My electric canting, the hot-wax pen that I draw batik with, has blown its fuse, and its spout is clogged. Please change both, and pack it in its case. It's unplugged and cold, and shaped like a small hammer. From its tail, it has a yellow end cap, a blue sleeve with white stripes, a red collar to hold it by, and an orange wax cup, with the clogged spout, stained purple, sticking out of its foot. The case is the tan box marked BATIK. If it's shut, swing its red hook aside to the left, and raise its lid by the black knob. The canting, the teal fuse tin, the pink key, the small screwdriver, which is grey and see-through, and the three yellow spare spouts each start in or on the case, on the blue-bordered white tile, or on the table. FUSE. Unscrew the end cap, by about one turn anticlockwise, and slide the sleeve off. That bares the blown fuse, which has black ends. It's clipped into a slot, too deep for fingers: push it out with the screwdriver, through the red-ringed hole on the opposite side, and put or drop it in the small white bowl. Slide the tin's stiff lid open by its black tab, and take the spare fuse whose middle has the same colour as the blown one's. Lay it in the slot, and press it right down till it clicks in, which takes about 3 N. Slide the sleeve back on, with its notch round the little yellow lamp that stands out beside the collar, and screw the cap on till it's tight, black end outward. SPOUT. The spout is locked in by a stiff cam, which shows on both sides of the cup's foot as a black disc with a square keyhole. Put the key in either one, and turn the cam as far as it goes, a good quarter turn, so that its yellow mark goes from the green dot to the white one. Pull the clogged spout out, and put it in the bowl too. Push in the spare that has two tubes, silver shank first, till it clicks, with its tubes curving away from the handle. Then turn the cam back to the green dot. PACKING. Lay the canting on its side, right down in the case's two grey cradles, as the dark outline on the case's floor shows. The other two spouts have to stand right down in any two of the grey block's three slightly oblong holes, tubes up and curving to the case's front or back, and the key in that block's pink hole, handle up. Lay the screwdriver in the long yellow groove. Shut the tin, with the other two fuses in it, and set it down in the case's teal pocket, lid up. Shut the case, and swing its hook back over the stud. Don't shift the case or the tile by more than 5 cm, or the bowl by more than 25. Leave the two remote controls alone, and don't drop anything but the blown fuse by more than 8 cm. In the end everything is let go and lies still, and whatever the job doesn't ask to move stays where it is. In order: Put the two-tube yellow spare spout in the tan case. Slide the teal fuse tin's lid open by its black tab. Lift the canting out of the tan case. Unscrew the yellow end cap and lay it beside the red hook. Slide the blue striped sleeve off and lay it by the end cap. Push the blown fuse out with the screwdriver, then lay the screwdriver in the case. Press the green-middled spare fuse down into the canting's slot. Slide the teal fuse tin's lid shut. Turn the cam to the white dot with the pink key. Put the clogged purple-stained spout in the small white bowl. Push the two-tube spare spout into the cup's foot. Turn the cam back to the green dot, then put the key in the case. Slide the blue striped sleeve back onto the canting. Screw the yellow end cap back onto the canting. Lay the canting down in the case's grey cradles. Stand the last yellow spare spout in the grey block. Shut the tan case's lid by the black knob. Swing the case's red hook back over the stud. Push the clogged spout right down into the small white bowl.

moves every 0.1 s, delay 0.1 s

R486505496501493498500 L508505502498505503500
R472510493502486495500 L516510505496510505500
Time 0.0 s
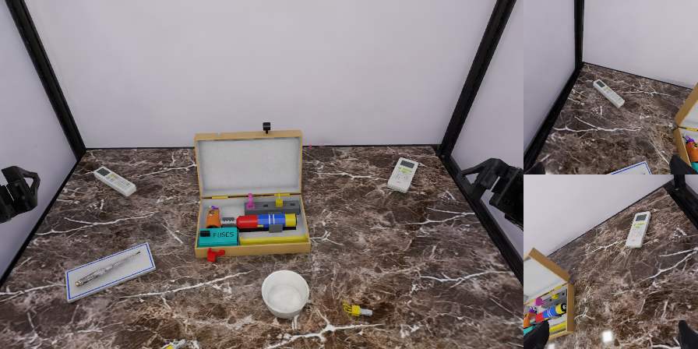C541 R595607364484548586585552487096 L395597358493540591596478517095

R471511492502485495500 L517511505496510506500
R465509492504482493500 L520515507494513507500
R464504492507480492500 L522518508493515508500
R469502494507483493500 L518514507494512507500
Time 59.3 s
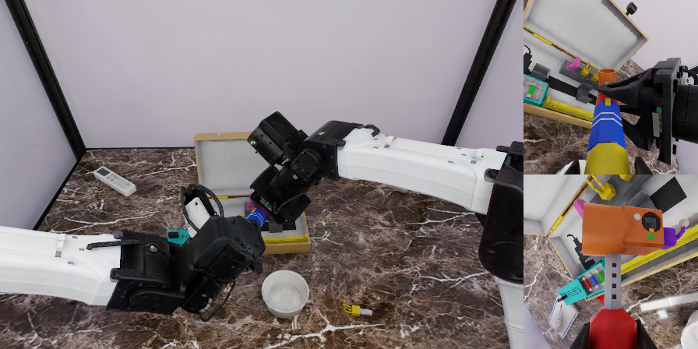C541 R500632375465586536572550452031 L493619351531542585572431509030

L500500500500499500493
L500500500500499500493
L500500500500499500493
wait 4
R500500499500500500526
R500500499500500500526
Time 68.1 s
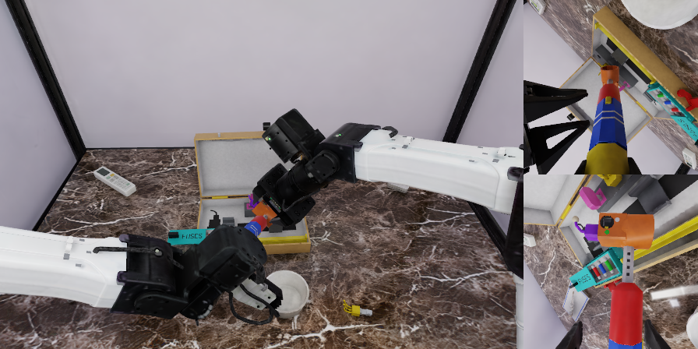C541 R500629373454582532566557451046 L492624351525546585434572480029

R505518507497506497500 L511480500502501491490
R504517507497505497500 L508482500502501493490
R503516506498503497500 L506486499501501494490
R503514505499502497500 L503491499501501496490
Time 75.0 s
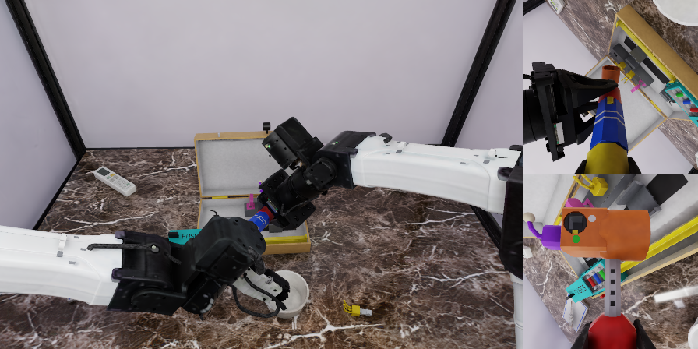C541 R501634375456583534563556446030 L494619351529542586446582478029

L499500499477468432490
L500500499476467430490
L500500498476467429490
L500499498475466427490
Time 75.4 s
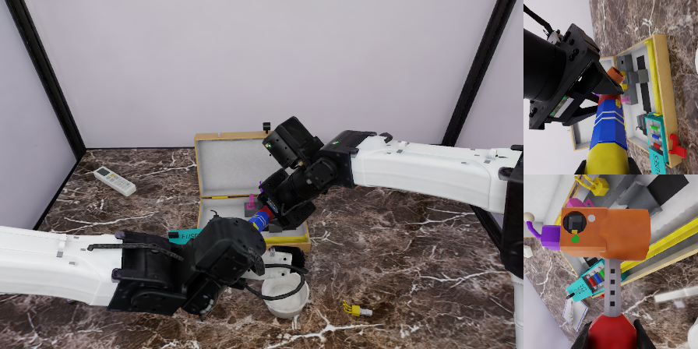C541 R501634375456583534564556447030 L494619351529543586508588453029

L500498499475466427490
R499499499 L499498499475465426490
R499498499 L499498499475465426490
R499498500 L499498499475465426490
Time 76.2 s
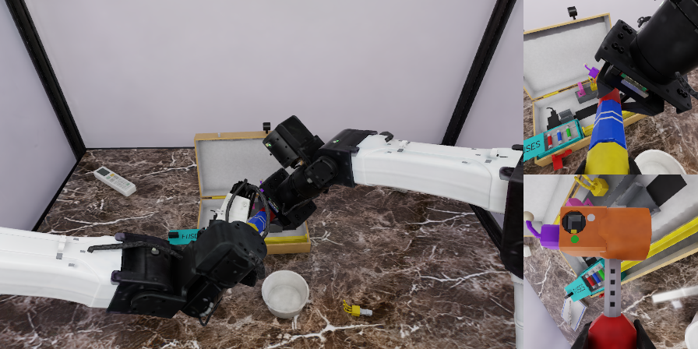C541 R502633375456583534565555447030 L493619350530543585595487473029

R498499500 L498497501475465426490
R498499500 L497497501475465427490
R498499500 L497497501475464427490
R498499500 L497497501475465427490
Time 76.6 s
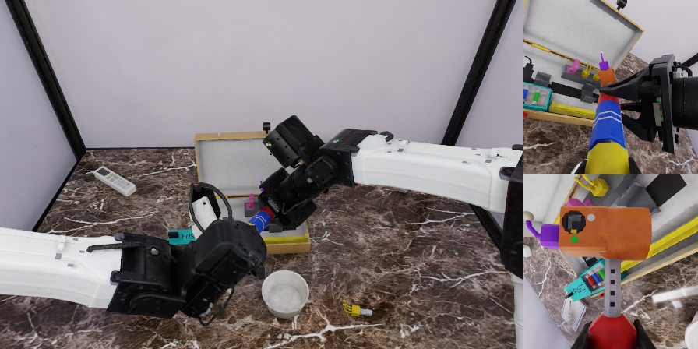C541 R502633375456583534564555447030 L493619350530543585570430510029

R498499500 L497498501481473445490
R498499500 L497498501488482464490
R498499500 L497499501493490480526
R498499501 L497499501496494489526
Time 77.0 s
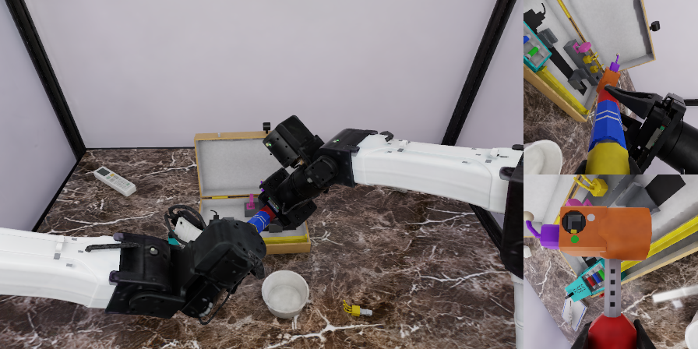C541 R502633375456583533563555445030 L493619350530542585532411533034

R499499501 L497500501497497493520
R503502505504499497490 L498501500497499496500
R505504507504500496490 L499501499
R505504506504500496490 L499502499
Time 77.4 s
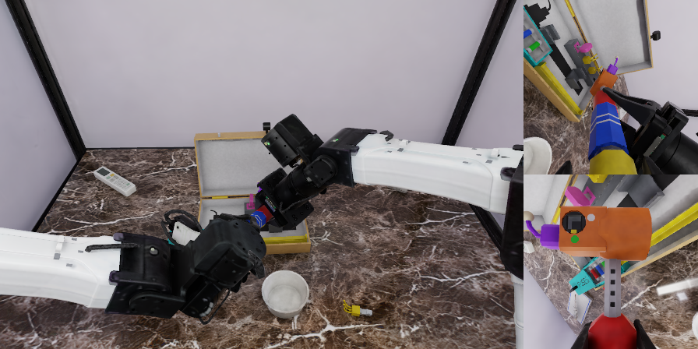C541 R500632373453583531561556444030 L493619350530541586524410535054

R505503506504500496490 L499502499505511521500
R504503505504500497490 L499502499512520541500
R504503504503500498490 L499503499518528559500
R502503503 L500504498521533569500
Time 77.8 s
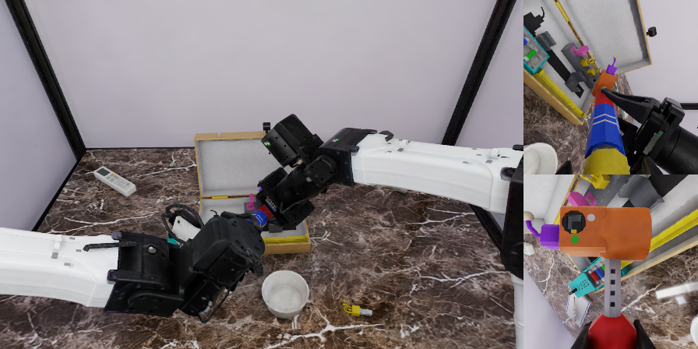C541 R501632374455583533563556445030 L493618351530541586546415525054

R501503501 L500504498523535574500
R501503500 L500504498524536576500
R501504500 L500504498524537577500
R501503499 L500504498525537578500
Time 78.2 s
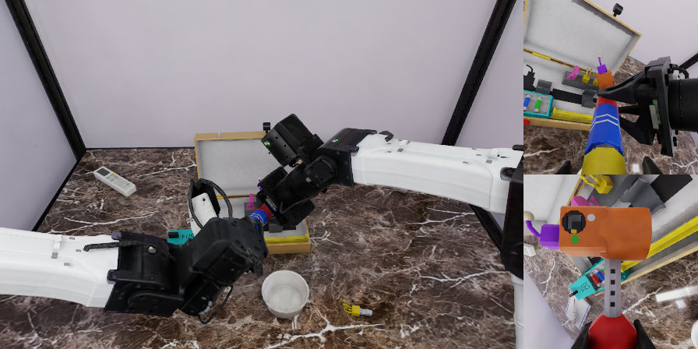C541 R501633375455583534563556446030 L493617351529541586591459489054

R501502499 L500504498525537578500
L500504498525537579500
L500504498525538579500
L500504498525538579500
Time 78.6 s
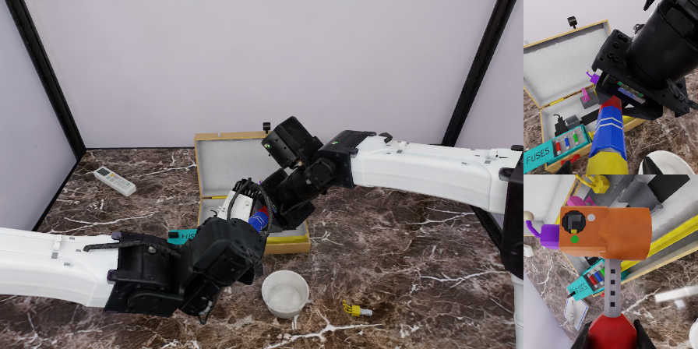C541 R501633375456583534563556446030 L493617351529541586586528457054

L500504498525538579500
L500504498525538579500
L500504498525538579500
L500504498525537578500
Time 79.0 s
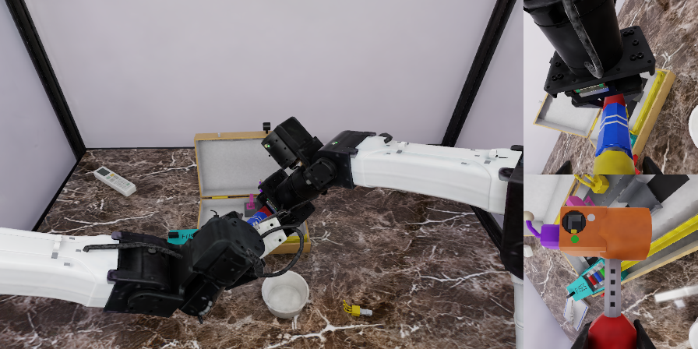C541 R501633375456583534563556446030 L494617351529541586531582451054

L500504498518528559500
L500504498511519539500
L500504499506511522500
L500503499503507513500
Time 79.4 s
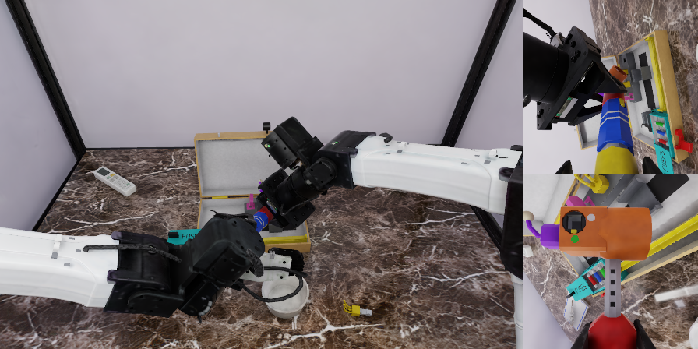C541 R501633375456583534563556446030 L494617350529541586482591462054

L501503499501505508500
L500503499500504505500
L501503498500503503500
L500503498
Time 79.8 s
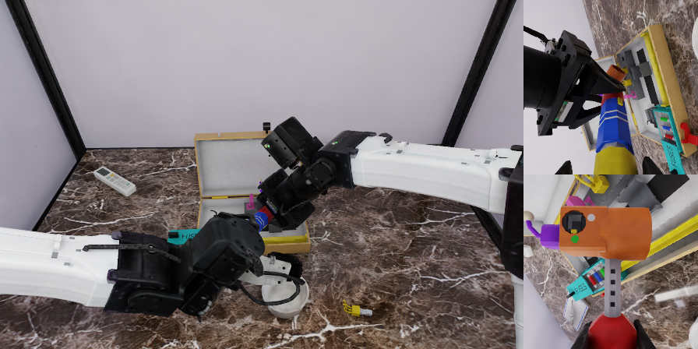C541 R501633375456583534563556446030 L494618350529542586475590465054

L500503498
L500503499
L500502499
hold
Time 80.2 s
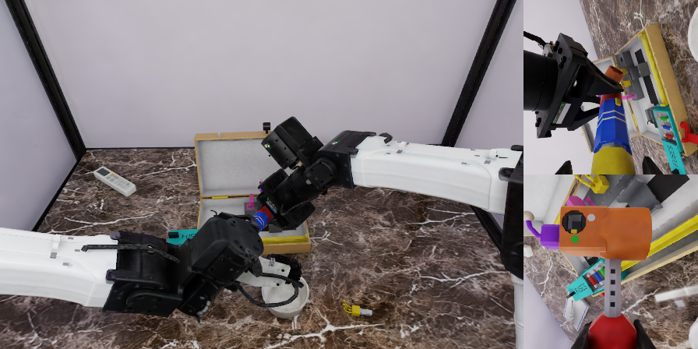C541 R501633375456583534563556446030 L494618350530542586474590465054

hold
hold
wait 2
L499499500498502499500
L497499501497505499500
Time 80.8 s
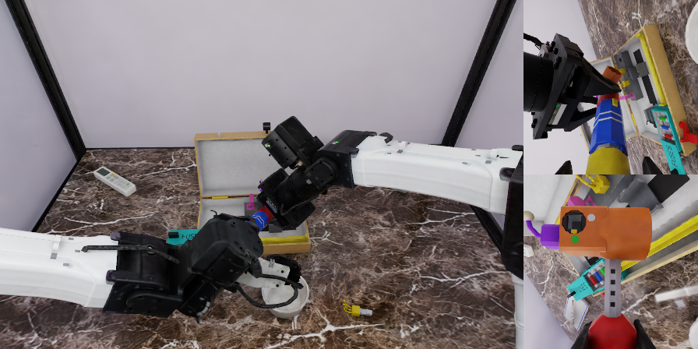C541 R501633375456583534563556446030 L494619350530543585473590465054

L497499501497505499467
L498499501498504499467
L502500500499502500479
L503502500500502500492
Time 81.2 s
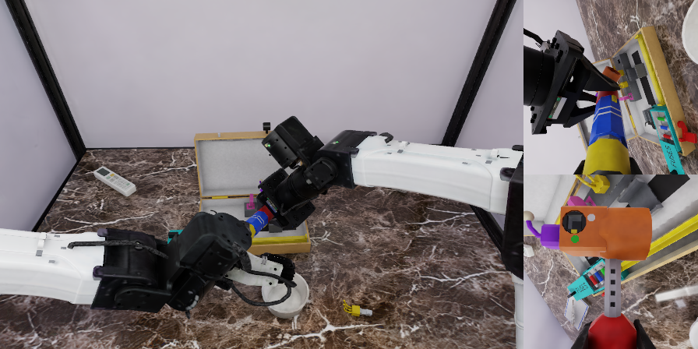C541 R501633374456583534563556446030 L492618350533544583474589463030

L503501501500501500492
L503501501500501500492
L503501500
L503501501
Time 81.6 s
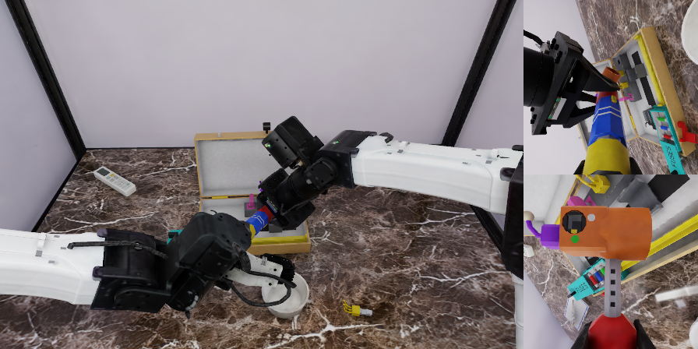C541 R501633374456583534563556446030 L492618350533544583473589463030

L502501501
L502501501
L502501501
L502500500
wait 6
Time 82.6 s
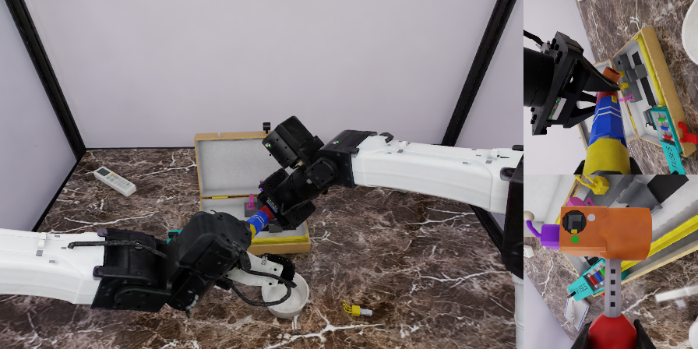C541 R501633375456583534563556446030 L492618350534544583473589463030

hold
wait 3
L501500500495494488490
L500500499490488476490
L500500499486482465490
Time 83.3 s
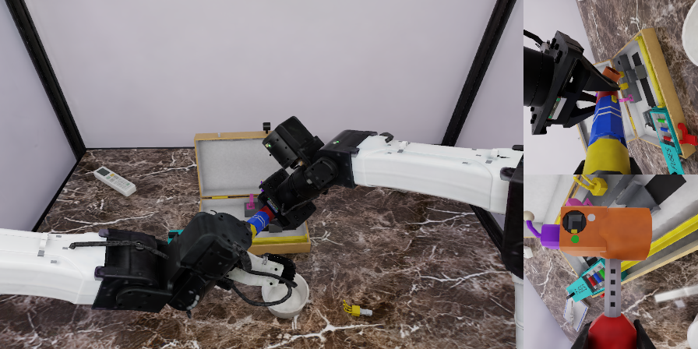C541 R502633375456583534563555446030 L492618350534544583479590461030

L500500499483478458490
L500500498482476454490
R498499500 L500500498481475452490
R498499499 L501500497480475451490
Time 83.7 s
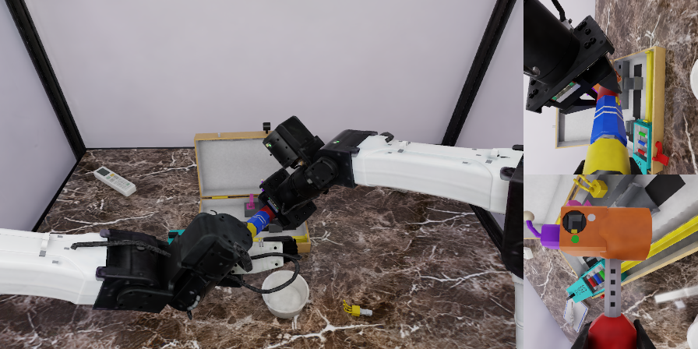C541 R502633375457583535563556446030 L492619351533545583521582447030

R498499499 L500500498480475451490
R497499498 L500499498481475451490
R498500498 L501499497481475451490
R498500498 L501499497481475451490
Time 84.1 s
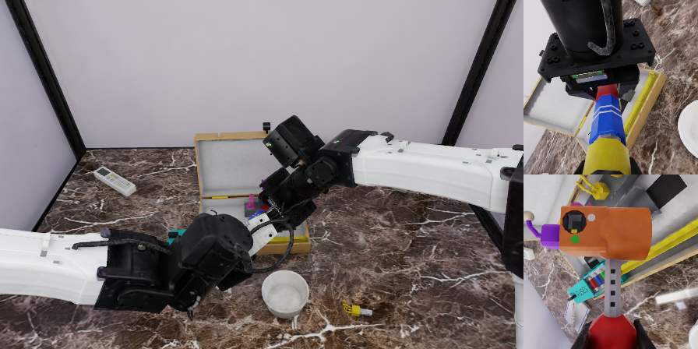C541 R502633376456583536562556446030 L492619351533545583563555445030

R498500497 L501499498481475451490
R498500497 L501498498481475451490
R498500497 L501498498481474451490
R498500497 L500498498481474451490
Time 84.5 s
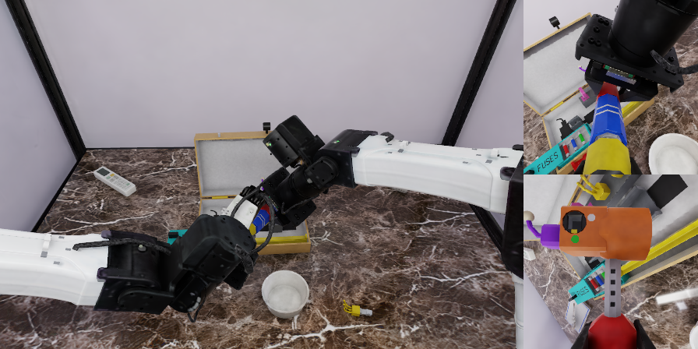C541 R502633376456583536562556446030 L492619350534545582589513456030

R499500497 L500498499481474451490
R499500498 L500497499481474452490
R499500497 L500497499481474452490
R499500498 L500497499481474453490
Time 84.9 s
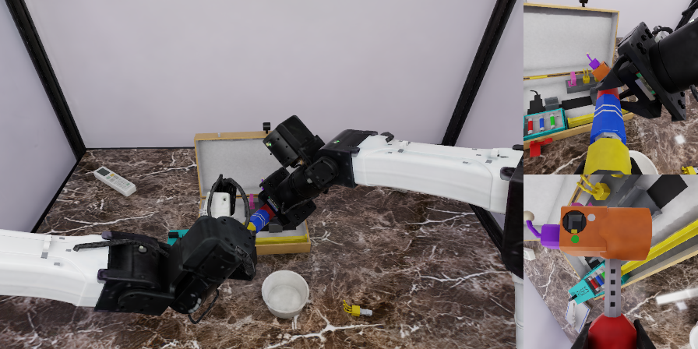C541 R502633376456583536562556446030 L492619350535545582592467479030

R499500498 L499497499481474453490
R499500498 L498496497486480465490
R499500498 L496495495491487478490
R499500498 L495495495496492489490
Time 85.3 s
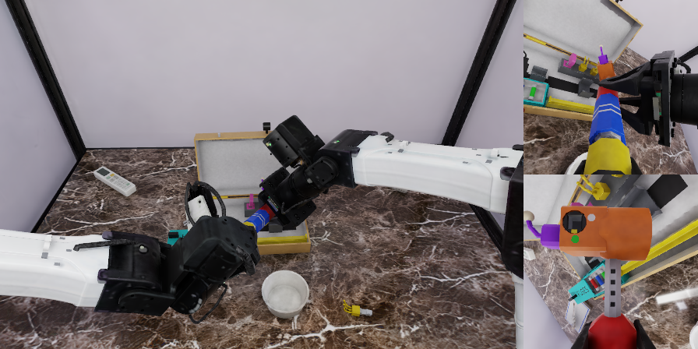C541 R502633375456583535562556446030 L493619349536545582576435503030

L494494493498495495490
L492493492499496498490
R499499501 L492493493500497499490
R499498503 L492493495
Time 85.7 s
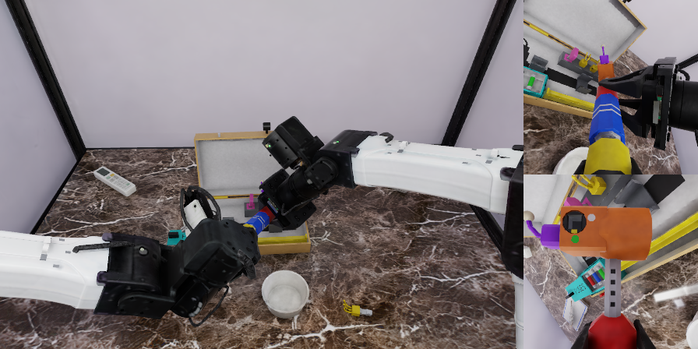C541 R501633374456583533563555446030 L493619348535545582573432506030

R500498504 L492493496
R500498504 L492493496
R500498504 L493493496
R500499504 L493493496
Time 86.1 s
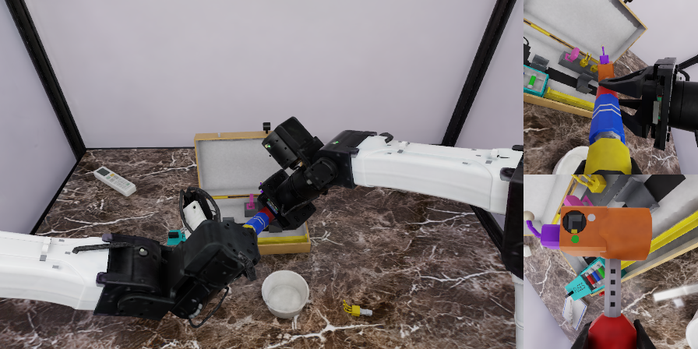C541 R501633374456583533563555446030 L493619348535545582572431507030

R501499504 L493494497
R502499505 L494495498
R504501506 L495496499
R506501506 L497497500
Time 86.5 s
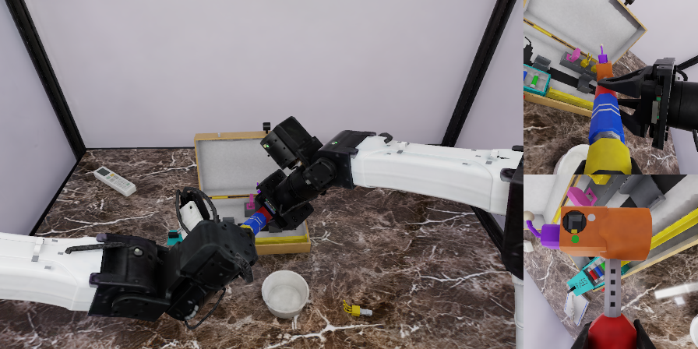C541 R500633373454582533563556447030 L491618347535545582572431507030

R506502506 L498498501
R506502505 L499499502
R505502504
R504502502
R504502502
R504502502
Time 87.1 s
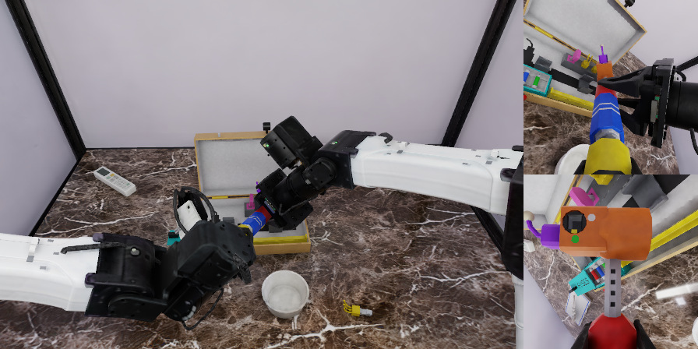C541 R500632374454582533563557447030 L491617346534545583572431507030

R503502501
R503502501
R503502501
R502502500
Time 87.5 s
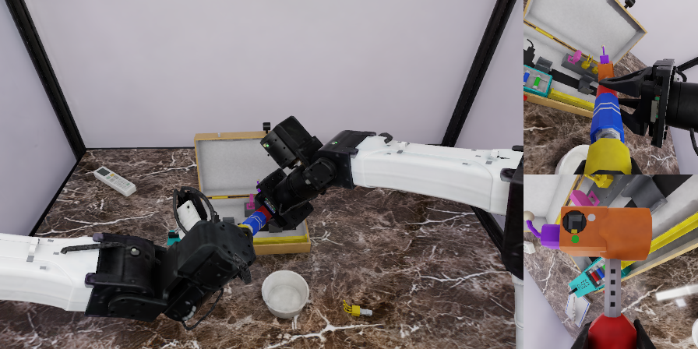C541 R500632374454582534563557447030 L491617347534545583572431507030

R502502500
R501502499
R501502499
R501502499
R501502499
R501502499
R501502499 L498497492
R501502499 L496493483
R501502499 L489492477496501502490
L482492473491501503490
L471505483484500506490
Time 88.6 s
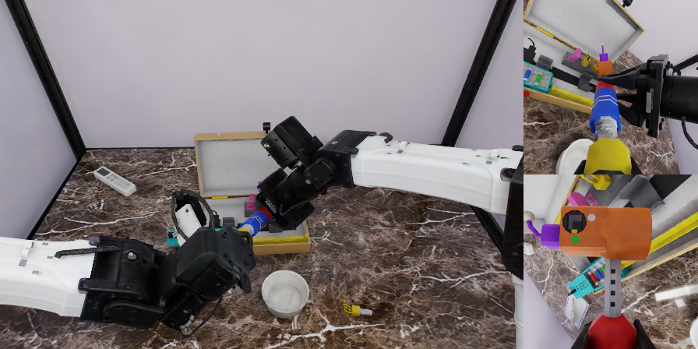C541 R500633374455583534563556446030 L490615342534546582573432507030

L463520492478499509490
L461538499473500512490
L461548503471501514490
L465550504469502513490
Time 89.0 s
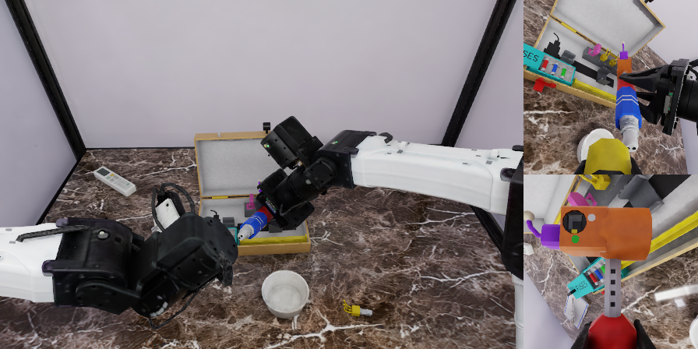C541 R500633374455583534563556446030 L480618343528561574577440521030

L469549501469504512490
L472550499468505511490
L474551498468506512490
L477553498467507512490
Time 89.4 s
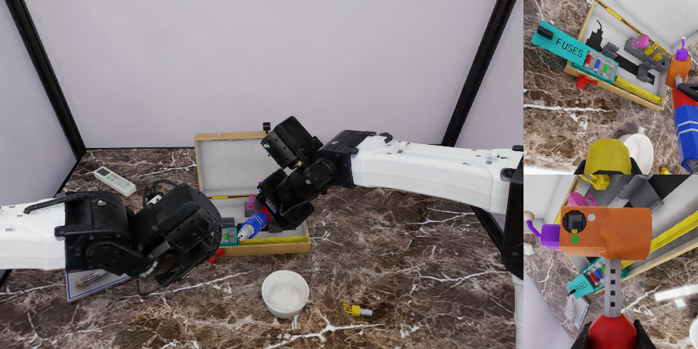C541 R500633374455583534563556446030 L471628348520579558580453537030

L479554498467507513490
L480552497467507512490
L481550496467507511490
L482550494467507510490
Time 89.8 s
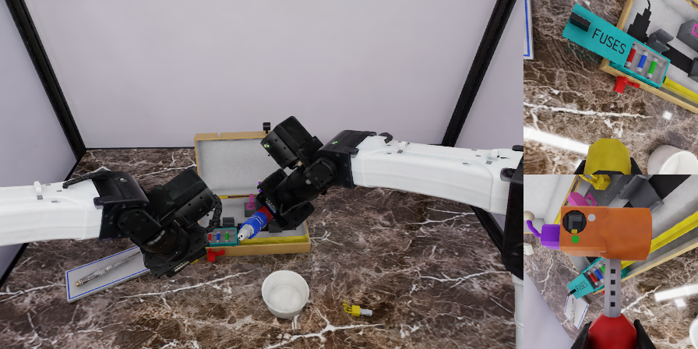C541 R500633374455583534563556446030 L464641353510593535585474546030

L483547492469506509490
L487537488474506506490
L491532485478505504490
L494527484481504503490
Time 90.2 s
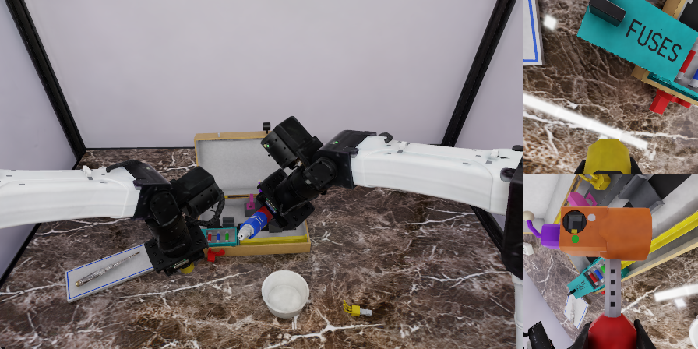C541 R500633374455583534563556446030 L461652356502599515587491548030

L495525485483503503490
L495522485485503502490
L494519485488502501490
L495516486490502500490
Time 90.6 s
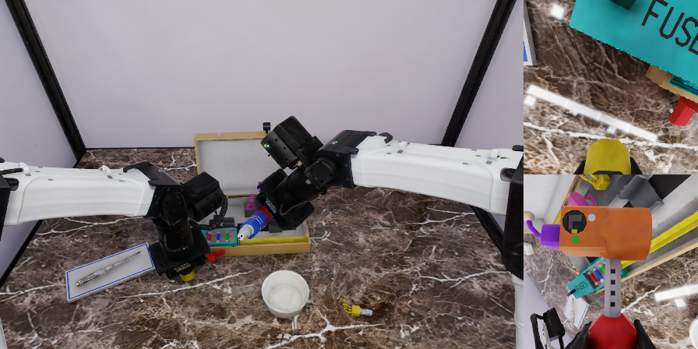C541 R500633374455583534563556446030 L460657356500600507588496547030

L496517487491501500490
L495520487491501501490
L495522487492501501490
L494523486492501501490
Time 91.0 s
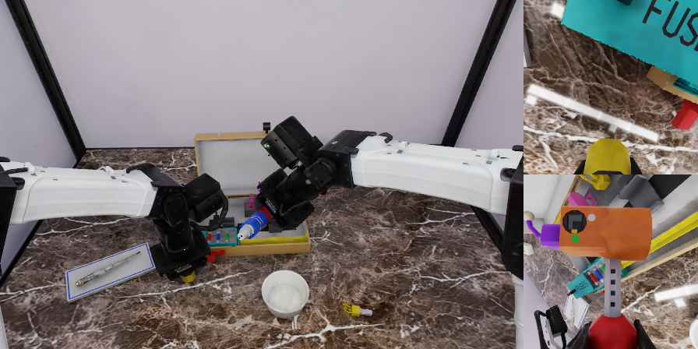C541 R500633374455583534563556446030 L461659356500600507588497547030

L494520485492501500490
L493518484491501501490
L493516484491501501490
L493515484491501501490
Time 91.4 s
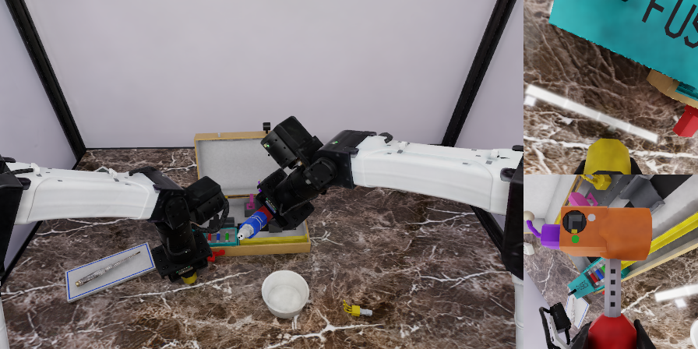C541 R500633374455583534563556446030 L461660356501600507588496547030

L493515484491501501490
L493515484491501501490
L493513486492501501490
L495508490494500501490
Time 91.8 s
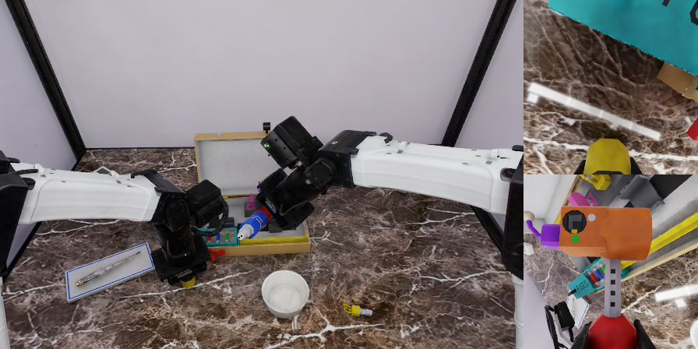C541 R500633374455583534563556446030 L460663354500600503589499547030

L497503495
L499500497
L498500498
L498499499
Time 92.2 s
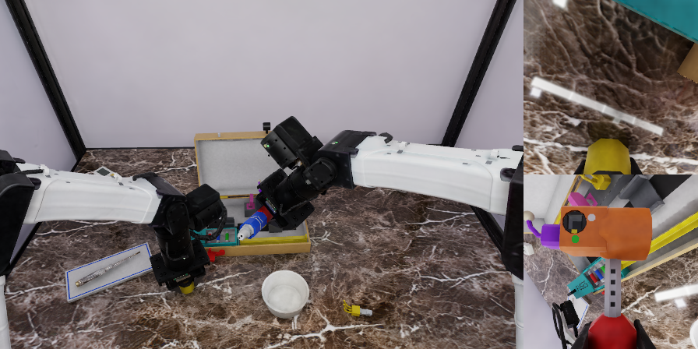C541 R500633374455583534563556446030 L460664353500600500589500547030

hold
L499500500500500500518
L499500500500500500518
L499500500500500500515
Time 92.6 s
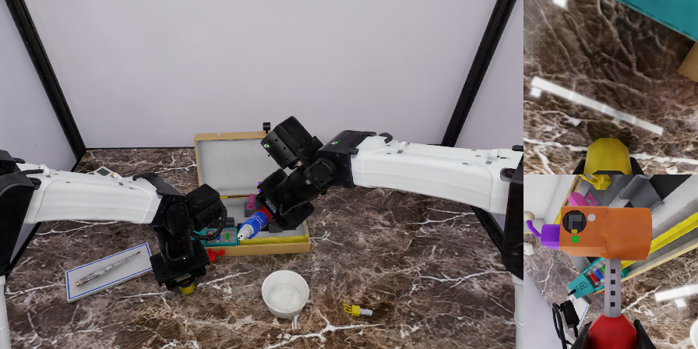C541 R500633374455583534563556446030 L460664353500600500588500547046

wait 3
L501486499502501500500
L502473498503502500500
L503458498510506500500
L508443499518510498500
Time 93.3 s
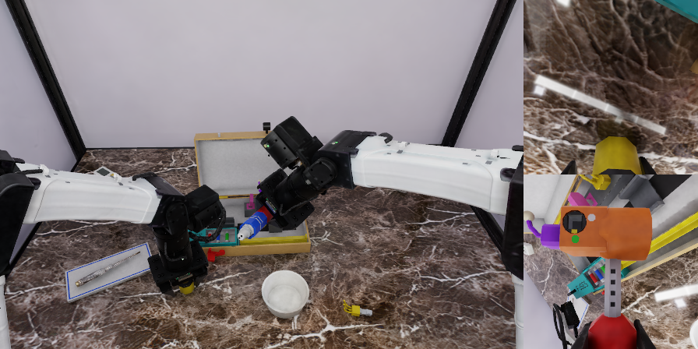C541 R500633374455583534563556446030 L458663351498600498589503546047

L512435500525514497500
L514434497528515497500
L512441493528515499500
L509448490528514501500
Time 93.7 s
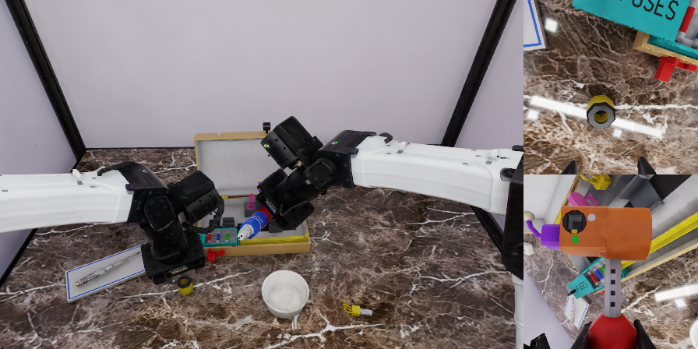C541 R500633374455583534563556446030 L462644349504598520594489532047

L509452488528513502506
L510452487528513502506
L513451487529512501506
L514451486529512500500
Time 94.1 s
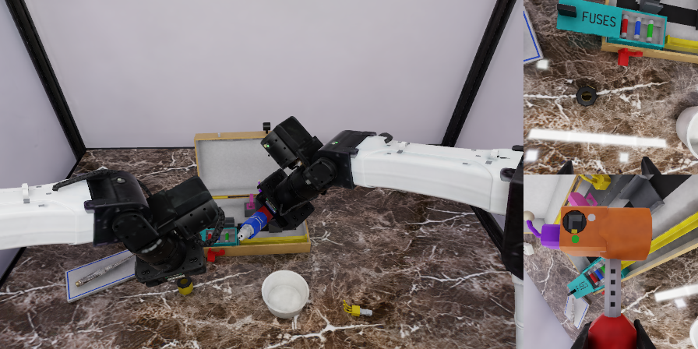C541 R500633374455583534563556446030 L466632342509591541598485513053

L517451486530511499500
L520450486530511498500
L525451489530510497500
L530449491531510496500
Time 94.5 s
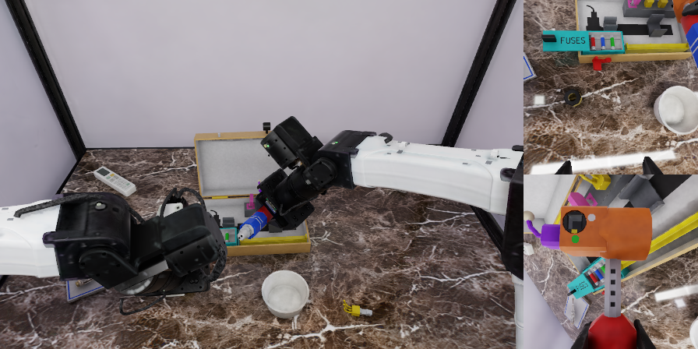C541 R500633374455583534563556446030 L471623334515580559599486494054

L537453502531510494500
L545458512532511493500
L542472526530510492500
L536483531527509493500
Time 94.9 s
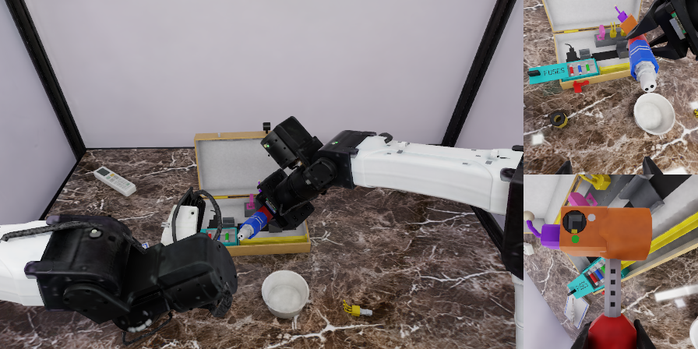C541 R500633374455583534563556446030 L481616334525564573597488478054

L528491530523507494500
L523485526519505493500
L521481523515502491500
L519482519511501491500
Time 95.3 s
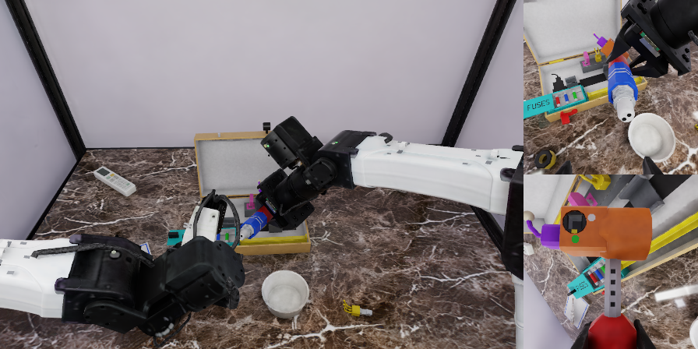C541 R500633374455583534563556446030 L485619340531553579594493467054

L515486518508499492500
L512490516506499493500
L511492513505499494500
L510493511504499494500
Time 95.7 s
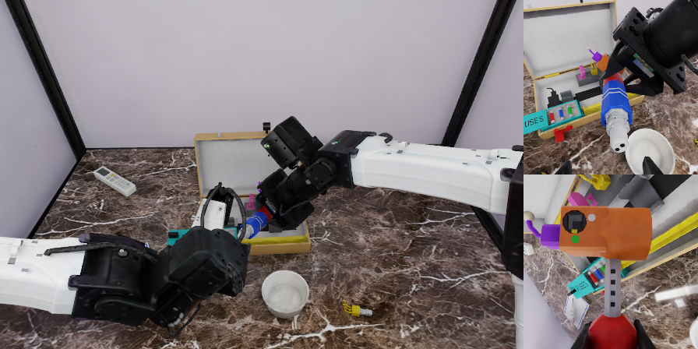C541 R500633374455583534563556446030 L487618344532549581594493467054

L511493510503499494500
L511494510503499494500
L510493507503500494500
L509492505502500494500
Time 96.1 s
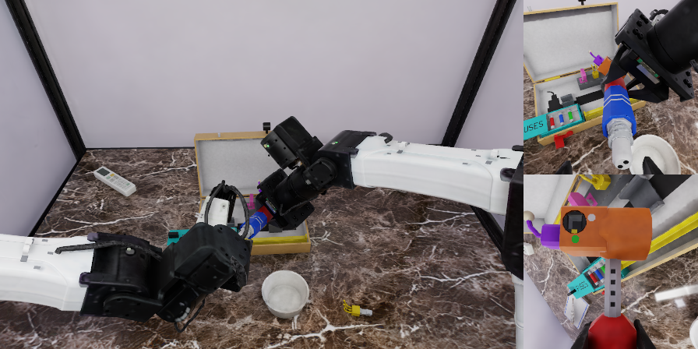C541 R500633374455583534563556446030 L488619347531548582594494468054

L508490503502500493500
L508490502502500494500
L508490502502500494500
L507490502502500494500
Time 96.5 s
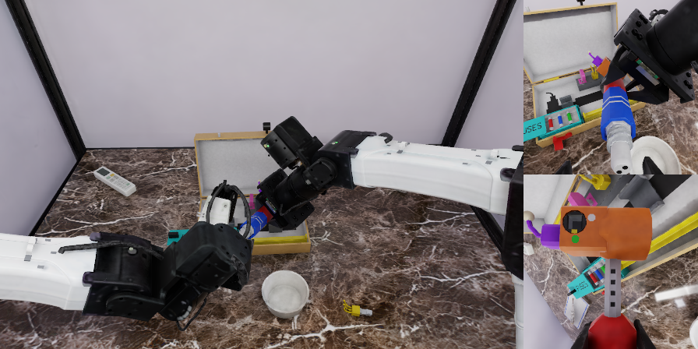C541 R500633374455583534563556446030 L489619347532548582594494467054

L507491502502500494500
L505493501501500495500
L503495501501500497500
L501498500
